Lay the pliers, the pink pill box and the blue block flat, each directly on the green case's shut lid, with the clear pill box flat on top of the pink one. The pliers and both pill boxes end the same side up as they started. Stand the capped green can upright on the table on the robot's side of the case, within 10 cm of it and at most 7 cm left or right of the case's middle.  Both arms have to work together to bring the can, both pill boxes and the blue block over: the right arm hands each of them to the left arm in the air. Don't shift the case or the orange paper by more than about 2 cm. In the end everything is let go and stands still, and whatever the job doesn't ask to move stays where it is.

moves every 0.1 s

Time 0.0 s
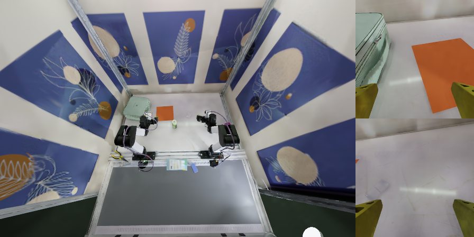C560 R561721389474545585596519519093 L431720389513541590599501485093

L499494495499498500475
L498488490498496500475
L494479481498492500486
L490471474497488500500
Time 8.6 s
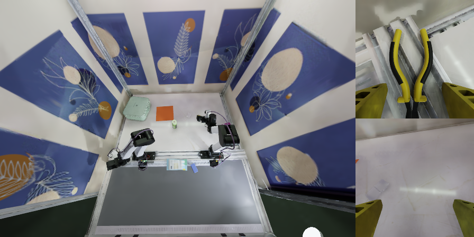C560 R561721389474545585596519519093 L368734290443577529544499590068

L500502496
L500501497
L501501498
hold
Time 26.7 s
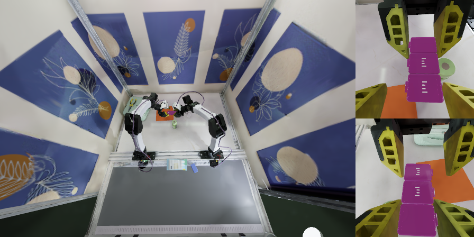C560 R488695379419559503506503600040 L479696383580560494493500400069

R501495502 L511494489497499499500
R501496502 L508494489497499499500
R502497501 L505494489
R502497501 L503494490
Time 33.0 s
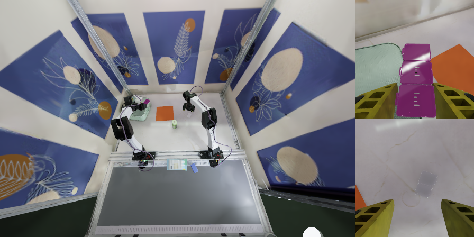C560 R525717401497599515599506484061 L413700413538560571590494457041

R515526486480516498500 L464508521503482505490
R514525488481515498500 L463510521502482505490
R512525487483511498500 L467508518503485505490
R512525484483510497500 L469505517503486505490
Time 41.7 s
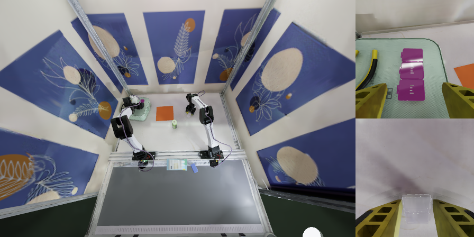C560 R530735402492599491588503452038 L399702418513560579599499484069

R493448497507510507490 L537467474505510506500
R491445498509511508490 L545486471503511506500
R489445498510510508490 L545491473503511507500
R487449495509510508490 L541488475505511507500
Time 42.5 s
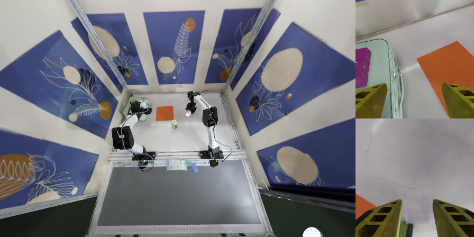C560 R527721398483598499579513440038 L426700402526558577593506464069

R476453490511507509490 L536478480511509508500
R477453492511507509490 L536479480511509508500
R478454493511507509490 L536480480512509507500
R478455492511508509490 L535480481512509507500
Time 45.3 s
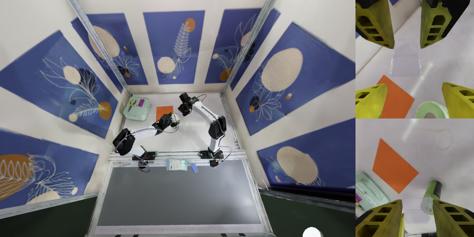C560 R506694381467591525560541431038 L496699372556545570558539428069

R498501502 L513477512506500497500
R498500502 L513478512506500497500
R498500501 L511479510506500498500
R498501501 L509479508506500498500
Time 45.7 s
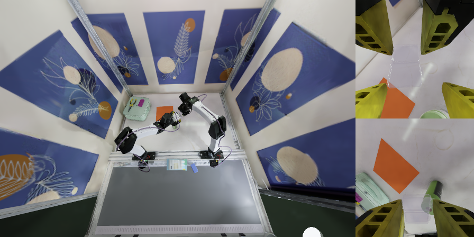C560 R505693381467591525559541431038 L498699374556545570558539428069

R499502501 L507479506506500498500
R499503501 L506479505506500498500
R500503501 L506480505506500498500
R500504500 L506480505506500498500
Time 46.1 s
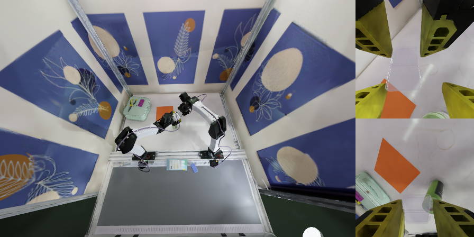C560 R505693381466590526559542431038 L499698375556543570558540429069

R500505500 L505482505505500498500
R500504500 L503488503504499499500
R500504500 L501494501
R500504500
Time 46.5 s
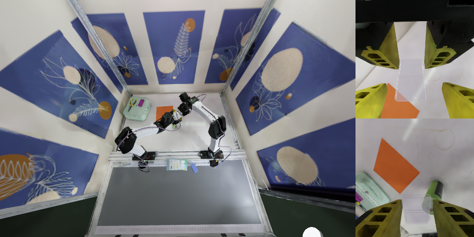C560 R505693381466591525560541431038 L500694376556540572559542431069

R501502500
hold
hold
hold
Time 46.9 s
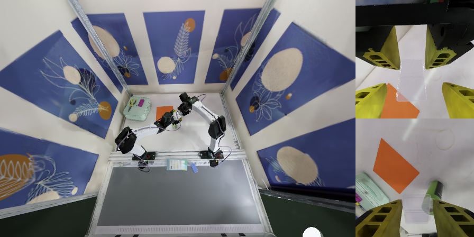C560 R505694381467591525560541431038 L500694376556540573559542431069

L499500500499501499460
L499500500499500499460
L500500500499501499460
L500501499499501500462
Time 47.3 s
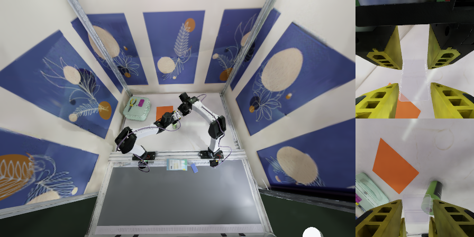C560 R505694381467591525560540431038 L500694376555540573560543432038

L500500499499501499462
L501500498499501500462
hold
L501501498
hold
hold
L501500498
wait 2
R499500500501500501524
R499500500500500501524
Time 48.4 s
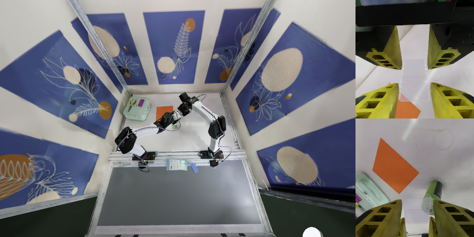C560 R505694381467591525560541431050 L500694376556540572559542431038

R499500500500500501522
L498499501
R500501498 L498497503
R500501498 L498497503
R501501498 L498497503
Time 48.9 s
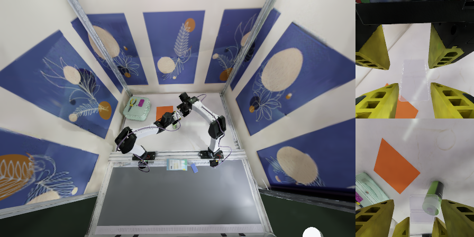C560 R505694382466591525560541431061 L501695375557541571558542430038

R501501498 L498498502
R506496498500499499500 L492498498
R512491497 L486498493
R518490485498494499500 L474499492500497499490
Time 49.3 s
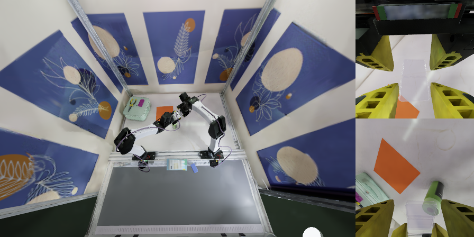C560 R505694382466591525560541431061 L500691374558538572559542431038

R525489473497490498500 L464507491498496499490
R525492459495486498500 L458515500495495500490
R522495451495484497500 L457518508494493500490
R524502446494483495500 L450519521493488501490
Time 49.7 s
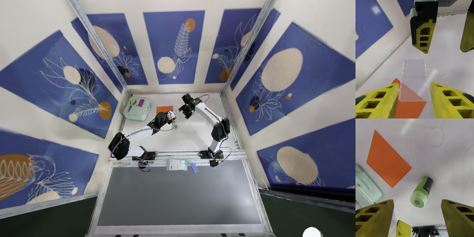C560 R510693373465591519567539437061 L487689376555536575564539434038

R519506446493482495500 L458519516493491500490
R516506447494482496500 L465518511492495499490
R514505447494481497500 L466517509492496498490
R512504446495481497500 L466517510492497497490
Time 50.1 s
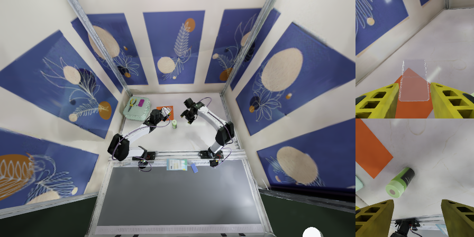C560 R514696362466593511575534444061 L476690383547538580571536440038

R512503446495481497500 L468516509493497497490
R513504446495481496500 L469516509493497497490
R514505446494481496500 L471516510493497496490
R515506446494482496500 L471515511493497496490
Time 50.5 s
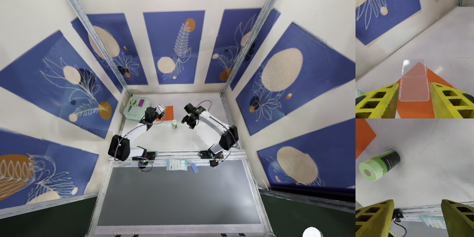C560 R517699347468595502585530457061 L462690389542538582578531446038

R516507446494482495500 L471515513493497496490
R517507446494482495500 L471515514493497496490
R517506447494482495500 L472514516493497495490
R518507447494483495500 L472513517493497495490
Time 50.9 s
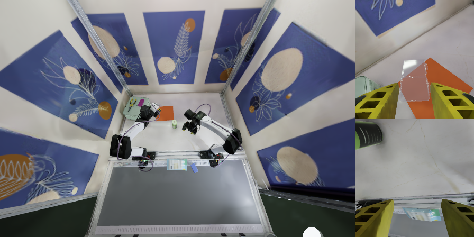C560 R519703334472596494592526471061 L450690395536539584584526452038

R518507447494483494500 L473513518493497495490
R519507447494483494500 L473513518493498494490
R520507448495483493500 L473514518493498494490
R521508449495484493500 L472515517493497494490
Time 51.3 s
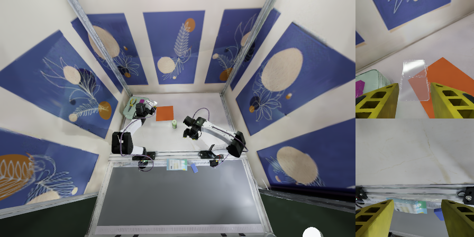C560 R521706319477596486597522486061 L438690401532540586588521458038

R522508449495484493500 L472515517493497494490
R523508451495486492500 L472515518494497494490
R523508452496486491500 L472515518494497494490
R522509453496487490500 L471516518494497493490
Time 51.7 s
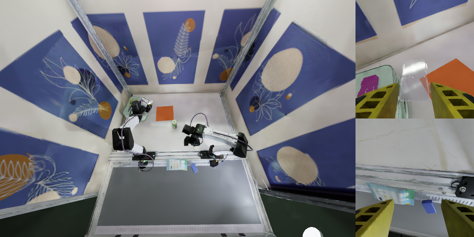C560 R523709305483597480598518505061 L427690408527540587592516464038

R522511455497489490500 L472515518494496493490
R522512457497490490500 L471516518494496493490
R520513459498491490500 L471517518494496493490
R515513461499491491500 L470520518493496493490
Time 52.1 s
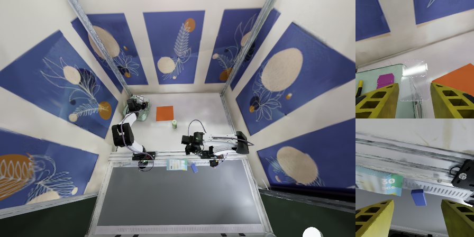C560 R527714290494597476597511521061 L416689414522540589595511471038

R511513462500491492500 L470523517493496492490
R508510476500495494500 L482523511494498494490
R506511479500496494500 L484525509494499494490
R506511480500497494500 L486524508495499494490
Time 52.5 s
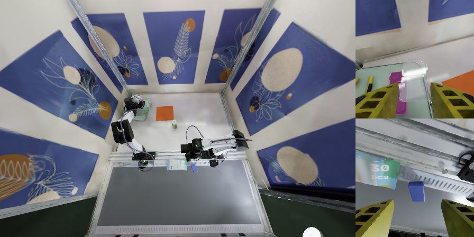C560 R528717281500597475595508530061 L408691418519541589597507476038

R507512477500495493500 L483523510495499494490
R508509484501497494500 L487522507496499495490
R507507488501498495500 L490520507496500496490
R508506489500499495500 L493519506497501496490
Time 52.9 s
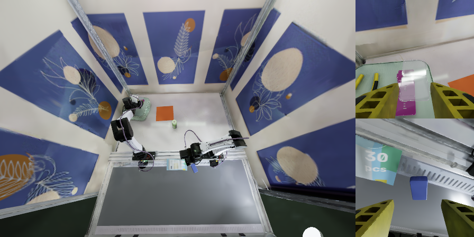C560 R527719275503597475593506536061 L403693420517542589598504479038

R508507489501498494500 L492519507497500496490
R509507490501498494500 L492520505497500496490
R509506491501498494500 L493520505497500496490
R508505492500498495500 L494518506498501497490
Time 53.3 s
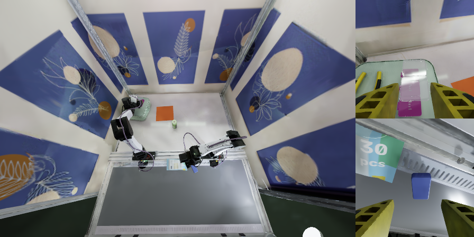C560 R527721271505597476592505539061 L400695421516542589598502481038

R509505493500498494500 L493517507498501497490
R509505493500498494500 L494516507498501497490
R509503494500499495500 L496515505498501497490
R509501496500500495500 L499515503498501498490
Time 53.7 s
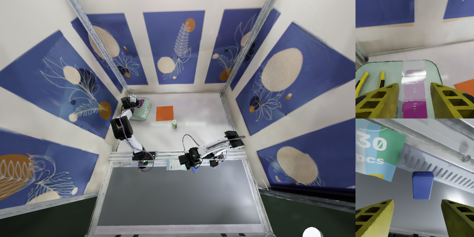C560 R528722270507597476591504541061 L398695422516542589598501482038

R508501498500501496500 L500516503498502498490
R509501499500501495500 L500516502498502498490
R509500499500500495500 L500516502498502498490
R509500500500500495500 L500513502
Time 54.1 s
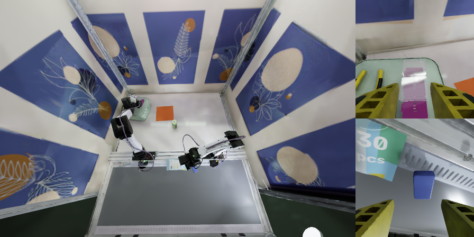C560 R527722269507597476591504541061 L398698423517544588598499482038

R509500500501500495500 L501507502
R509500501501500496500 L501501501
R508500501501500496500
R506500502
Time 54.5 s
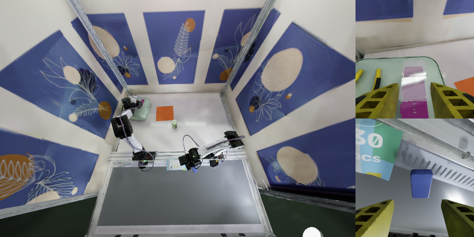C560 R529722269509597476591502541061 L398699423518543588598498481038

R504500502
R502500501
L500502499
L500502499
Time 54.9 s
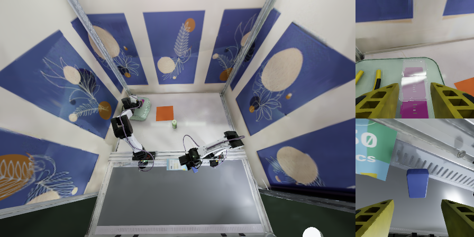C560 R530722269511597476591500541061 L398699423518543588598499481038

L500502499
L500502499
L500502499
R499504501500500501492 L500504499
R499510501500500501492 L500507499
R500517502500500501495 L500510499
R499522502 L500514499
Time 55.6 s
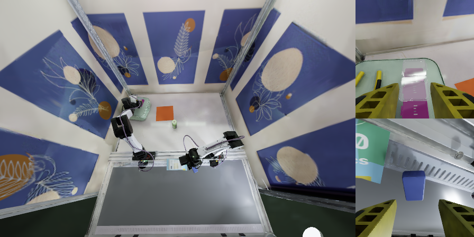C560 R532725270514596477591497541054 L398699424518542589598499481038

R495522502 L500517498
R491515500499500505500 L500515498
R489513500499500505500 L501512498
R489512500499500505500 L501509498
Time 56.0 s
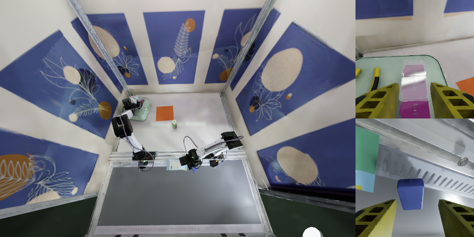C560 R532729270514596477591496541054 L398701423518543589598499481038

R491513501499500504500 L500510498
R492513502499500504500 L501512498
R492512502499499505500 L501513498
R492513501499499505500 L501513497
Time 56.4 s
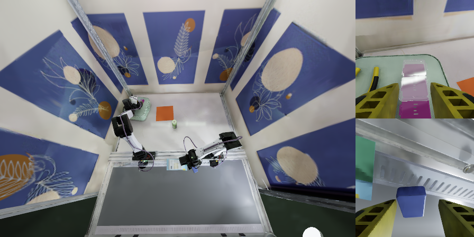C560 R532732270514596477592496540054 L398703424518542589598499481038

R492510501499499504500 L501511498
R492507501499499504500 L501509498
R492505501499499504500 L501507498
R493504500499498505500 L501507498
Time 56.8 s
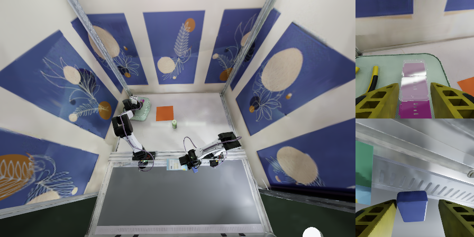C560 R531733270514596477592496539054 L398703424518542589598499481038

R493503500499498504500 L501507498
R494503501499498504500 L501507498
R495502501499499503500 L500505498
R496502501 L500503499
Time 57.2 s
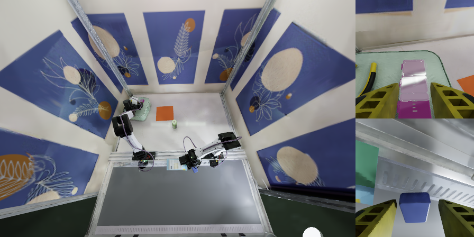C560 R531734270512596476591498541054 L398705423518543588598498481038

R497502500
R497502500
R497502500
R498502501
R499502501
R499502501
R499502501
R499502501
R499502501
R499502501
R499502501
R499502501
R499502501
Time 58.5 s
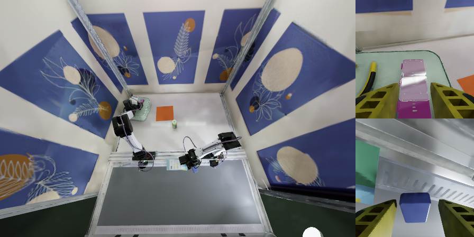C560 R530734270512596476591499541054 L398705423518543588598498481038

R499502501501500501460 L500500500500500500532
R499502501501500501460 L500500500500500500532
R503501502501500499465 L500500500500500500528
R503501502502500499465
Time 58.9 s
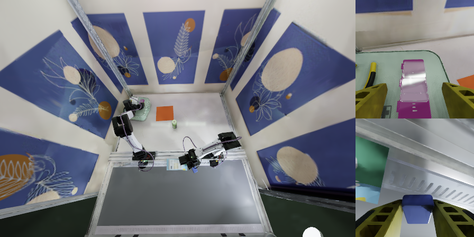C560 R529734270510596475591501541036 L398705423518543588598498481069

R503501502502500499465
R503501502
R503501502
R503501503
R503501503 L499493499
R503501503 L499487497
R502494506501502499490 L499475494
R500487510501503499490 L499463492
R498475515501505499490 L504453487501501501500
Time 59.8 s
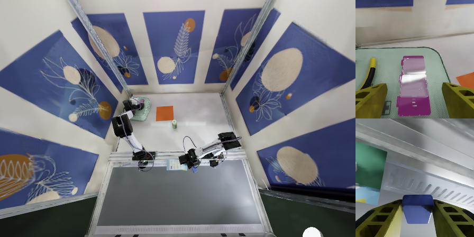C560 R529734271511596475592500539036 L398705421518546587598497481069

R496462519501506499490 L509442485503502503500
R491451518500506501490 L520449481503505504500
R488445518499505503490 L528462479502507505500
R492449522498506502490 L534477478500508506500
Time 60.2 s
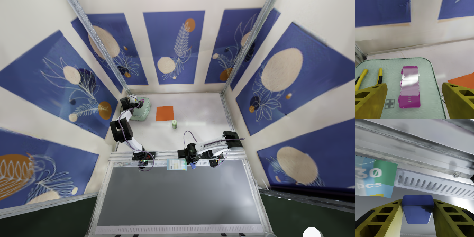C560 R526725277508597476595500531036 L399693418518543588598500480069

R496453526498507501490 L540490475498509506500
R498459530498508502490 L541497473497509507500
R496462532498509504490 L537497473498508508500
R494467535498509506490 L535494473499507508500
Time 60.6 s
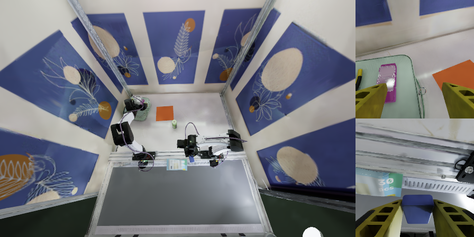C560 R524715289503597475599501517036 L413693411525546585595504470069

R492471536498509507490 L534492474500507508500
R491474537498509508490 L534492474501507508500
R490475537498509509490 L533493474501507508500
R488476537498510509490 L533494474500507508500
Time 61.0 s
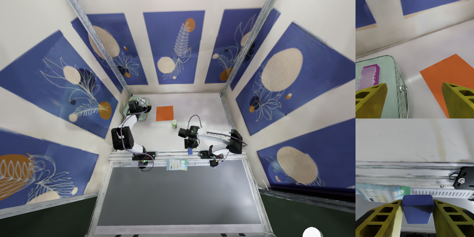C560 R522711303494597476600506501036 L424693405530547583592509462069

R486477537498510509490 L532494475500507508500
R485479537498509509490 L532494474500506508500
R484479537498510509490 L531496473500506508500
R483478536498510510490 L531497473500506508500
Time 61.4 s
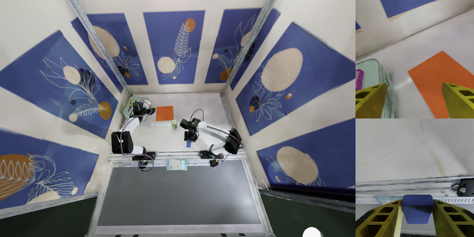C560 R521709317487597479599510486036 L436692399534548581588514455069

R480477537498510511490 L530497474501506508500
R479477538499511512490 L529498474501505509500
R478477539499511513490 L529498474501505509500
R478477540500511513490 L528497474501505508500
